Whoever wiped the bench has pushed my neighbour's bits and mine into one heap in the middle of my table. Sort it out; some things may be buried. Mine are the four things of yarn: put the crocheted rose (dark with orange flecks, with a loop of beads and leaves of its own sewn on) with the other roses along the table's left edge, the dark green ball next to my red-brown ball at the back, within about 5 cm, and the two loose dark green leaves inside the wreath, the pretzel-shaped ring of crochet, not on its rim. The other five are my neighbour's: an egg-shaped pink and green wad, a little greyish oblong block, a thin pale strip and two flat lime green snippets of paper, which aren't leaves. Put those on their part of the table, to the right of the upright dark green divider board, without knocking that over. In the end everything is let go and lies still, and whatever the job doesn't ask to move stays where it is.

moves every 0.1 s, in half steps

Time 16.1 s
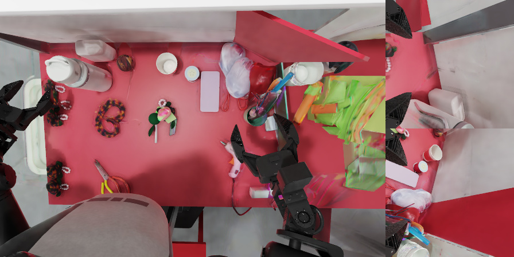C596 R531644245477558578596499529092e528602114 L365679271521558578597500474092e379631141

R476510501492486500500
R451520499484472501500
R440518503484464499495e605492547
R440520503484466499495e604490558
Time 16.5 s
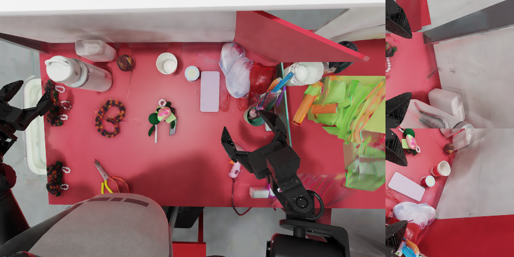C596 R521648245463566565588504547091e541601120 L365679271521558578597500474092e379631141

R443526501482466499493
R443526501482466499495
R445526500484466499495
R445526500484464501500
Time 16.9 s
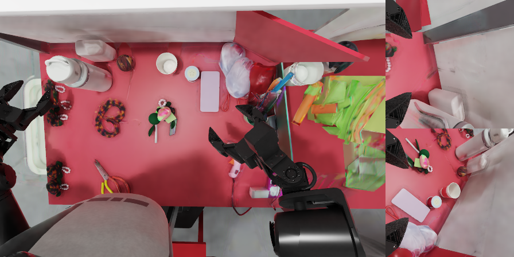C596 R511652244451573548577509563085e557601134 L365679271521558578597500474092e379631141

R451530497481476497500
R457530498480486493500
R460522501482504491500e510548596
R468520504481520487500e471588603
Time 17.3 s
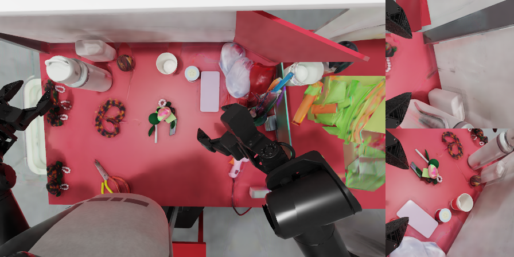C596 R502661241453583531574518565083e565606154 L365679271521558578597500474092e379631141

R464514505483524487494
R464510515485524486494
R474526501476532482494e564432602
R474532491469538477500e565422610
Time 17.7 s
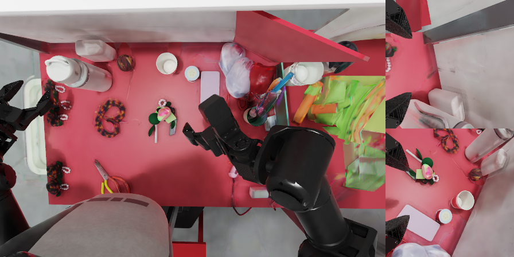C596 R495661244460586532581517557077e565611168 L365679271521558578597500474092e379631141

R486546478460544473500e543444608
R494556471458546469500e513478599
R494556469460540471500e487506584
R483548473467530478500
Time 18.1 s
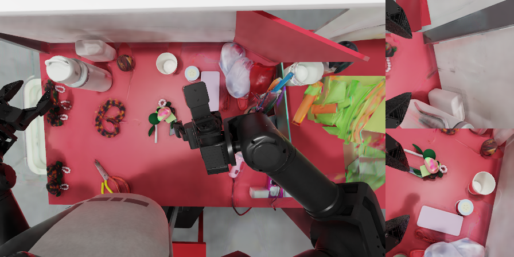C596 R491670241484597518596511525076e567607185 L365679271521558578597500474092e379631141

R482524489484514489500
R481516495489512494495e486506535
R486516499488518490495e489502539
R487518494488514488500
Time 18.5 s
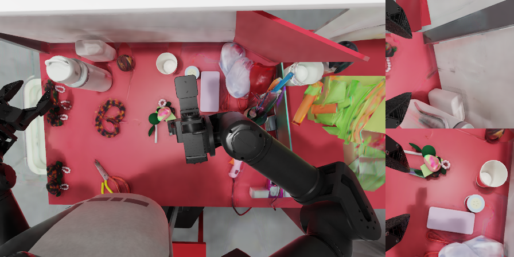C596 R489674240491599510599507514073e564610192 L365679271521558578597500474092e379631141

R487510496493506495500
R491508498493506497500
R494510499493510495500e502480534
R496510499495508493500e503478536
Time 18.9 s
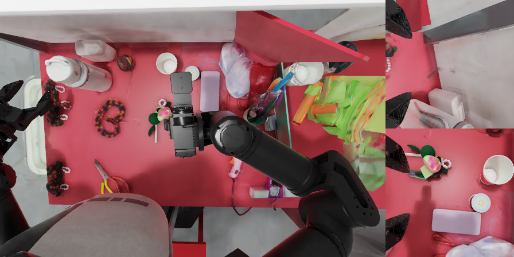C596 R486676239496600505600504507072e562609198 L365679271521558578597500474092e379631141

R496508499495506495500
R493508497493506495500
R493508497493508495500e496484531
R496506501495506495500
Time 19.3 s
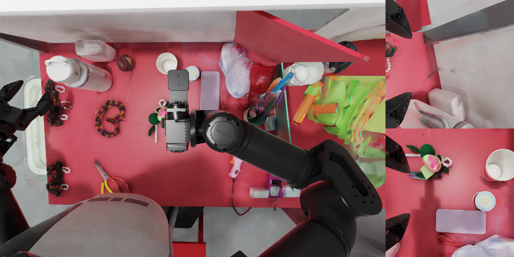C596 R485678238499600500600501501072e562607203 L365679271521558578597500474092e379631141

hold
hold
hold
hold
R482508503500516500495
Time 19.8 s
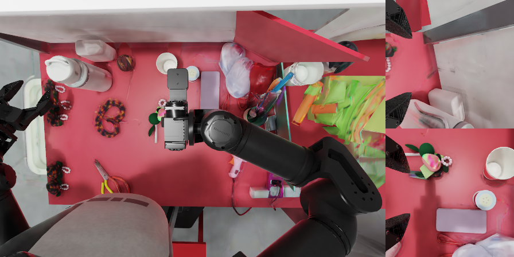C596 R484678239500600500600500498071e561607205 L365679271521558578597500474092e379631141

R467514508500532500495
R456516504500534500493
R458516506500534500495
R458516506500534500494
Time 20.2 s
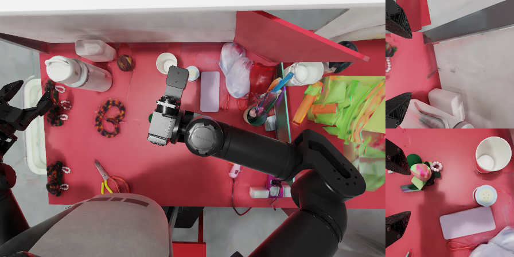C596 R476681241500600500596500471064e557609209 L365679271521558578597500474092e379631141

R458516506500534500495
R474510503500518500500
R478510502500516500500
R477510508502524500500e478500524
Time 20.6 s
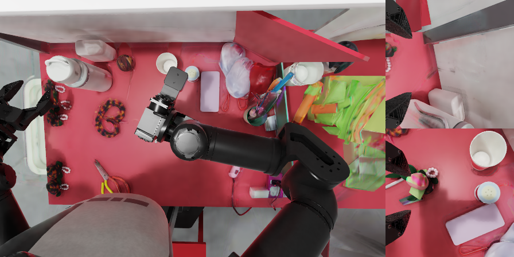C596 R471684242500600500589500454060e552611213 L365679271521558578597500474092e379631141

R474510503500520500500e477500527
R484506503500510500500
R489506504500510500494
R489506504500512500494
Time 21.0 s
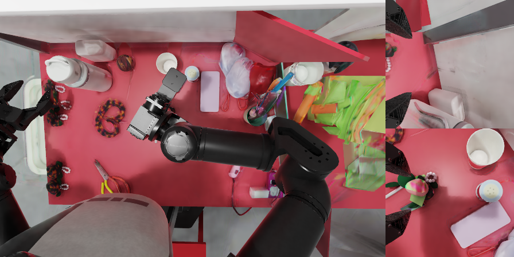C596 R468685243500600500584500445058e548612216 L365679271521558578597500474092e379631141

R488506500500510500495e487488527
R490506500500508500500e490480532
R491502504502506498500
R488502502500508500500
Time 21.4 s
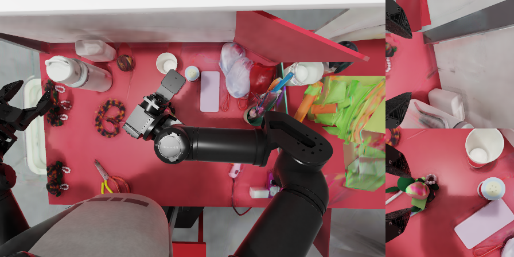C596 R465686243500600500580500440055e546610220 L365679271521558578597500474092e379631141

R488504502500508500500
R494502501e493486520
R498500500e497484519
hold
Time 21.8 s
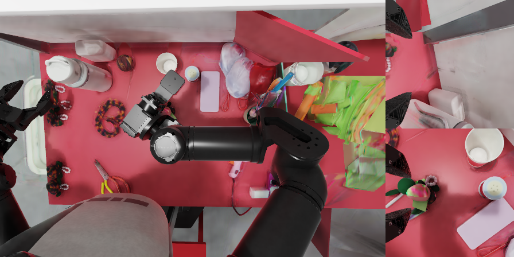C596 R464686244500600500578500437055e544609222 L365679271521558578597500474092e379631141

hold
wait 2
R498530498
R495560497
R499568492
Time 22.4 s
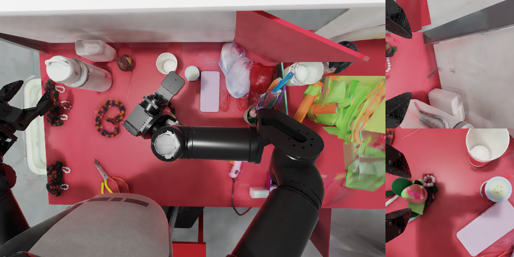C596 R464693244500600500578500438055e543611222 L365679271521558578597500474092e379631141

R499550494e489502506
R499536496e492494512
R502520502
R502514502
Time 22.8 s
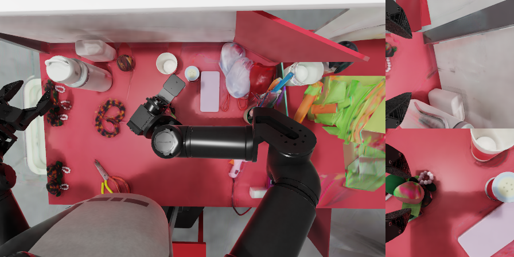C596 R464700243500600500578500438055e542611223 L365679271521558578597500474092e379631141

R500506502500500500460
R500504498500500500460e499494506
R500502498500500500460
R500500500500500500465
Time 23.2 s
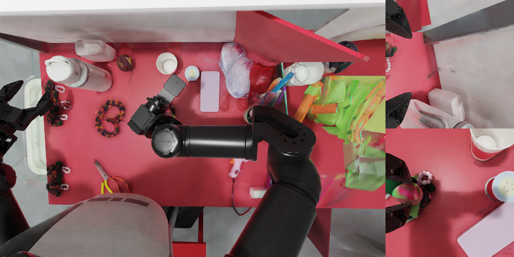C596 R464701243500600500578500438035e542610223 L365679271521558578597500474092e379631141

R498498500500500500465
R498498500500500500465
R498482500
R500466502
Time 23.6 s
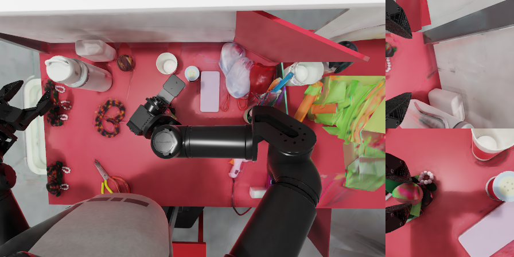C596 R464699242500600499578499438035e543609223 L365679271521558578597500474092e379631141

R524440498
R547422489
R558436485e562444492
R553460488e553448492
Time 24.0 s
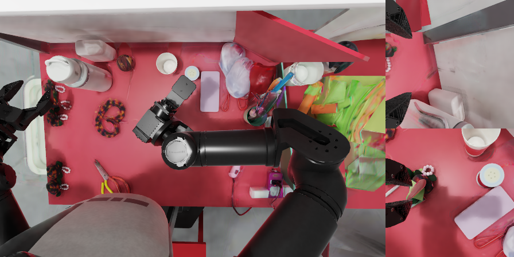C596 R471687240500600500578500437024e550603223 L365679271521558578597500474092e379631141

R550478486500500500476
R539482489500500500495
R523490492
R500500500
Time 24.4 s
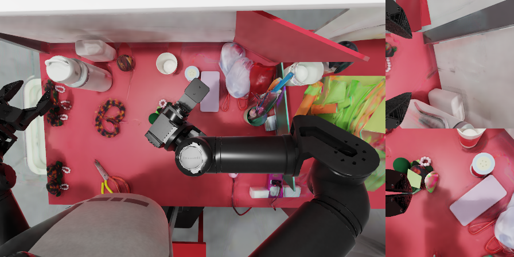C596 R479684238500600500578500437000e558597219 L365679271521558578597500474092e379631141

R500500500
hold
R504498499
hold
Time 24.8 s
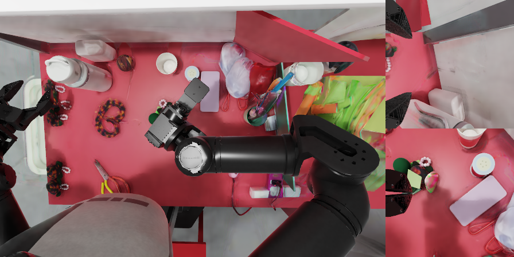C596 R479683239500600500578500437000e558597220 L365679271521558578597500474092e379631141

hold
R501504504500484500514
R498506509500470500508
R501508514500466500511
R501508514500466500506
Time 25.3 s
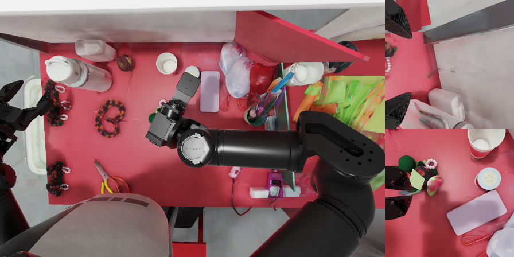C596 R477684239499600499588501453008e558595221 L365679271521558578597500474092e379631141

R503510516502466498511
R501510516502466498508e492476524
R499508514502464500512e490474524
R501506516502464500509
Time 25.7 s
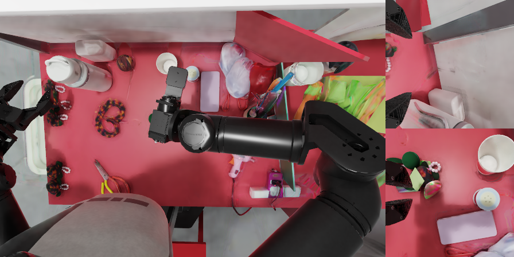C596 R477686241499600500598501481021e557590225 L365679271521558578597500474092e379631141

R501508516500466498512
R499508516500466498509
R497508517502464500512
R497508517502464500509
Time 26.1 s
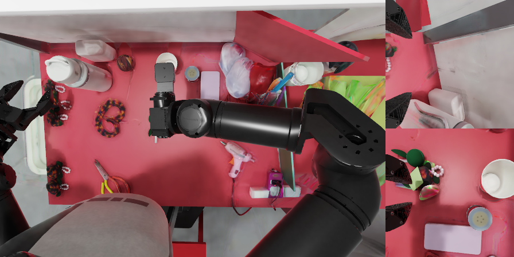C596 R476688243499600499600501507034e554587229 L365679271521558578597500474092e379631141

R499510514500464500512
R499508516502464500509
R502506512502482498506
R500504510500484500509
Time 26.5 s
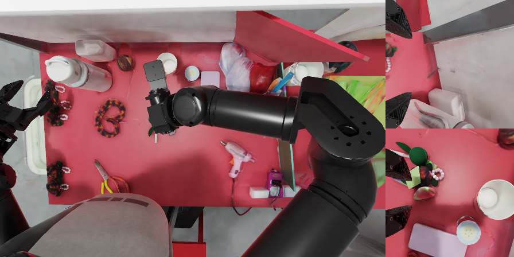C596 R476689245499600500596501528045e550585233 L365679271521558578597500474092e379631141

R500506508500476500507
R498504513502478500505e485504509
R498506509500476500508e485506509
R496508509500474500507
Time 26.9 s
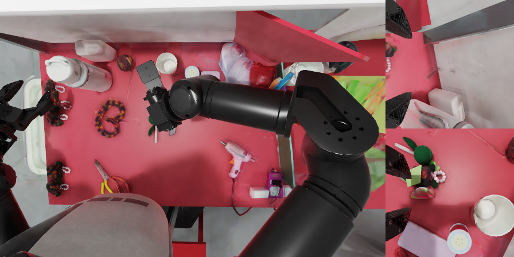C596 R475690247500600499589501545053e548585235 L365679271521558578597500474092e379631141

R496504511500480500506
R500500508500490500500
R503502504
hold
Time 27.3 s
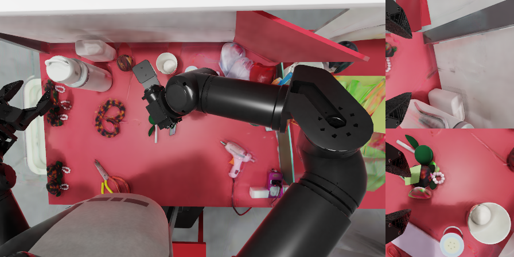C596 R475690248499600499586501551057e546585236 L365679271521558578597500474092e379631141

hold
hold
R499526504500502500478
R498546509500504500478
